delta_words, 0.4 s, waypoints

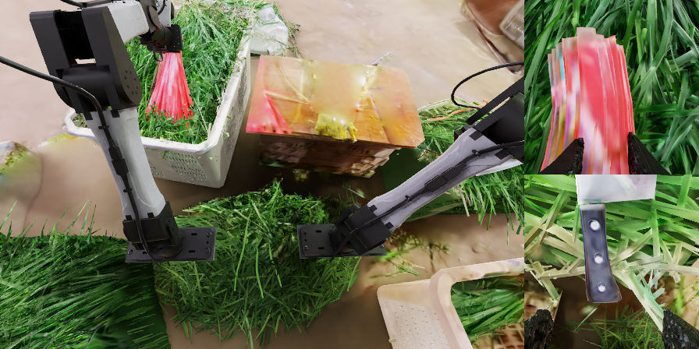R 607 538 329, 18 98 -5, 16 -8 -98, 70. L -284 438 685, -1 72 70, 100 -1 2, 25. Camera 840, 0 90 44, 100 0 0

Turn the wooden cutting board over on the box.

R left 70 up 40 away 20 tipaway 15 cw 1 tipleft 2 open 1 L down 11 away 5 tipaway 1 close 25
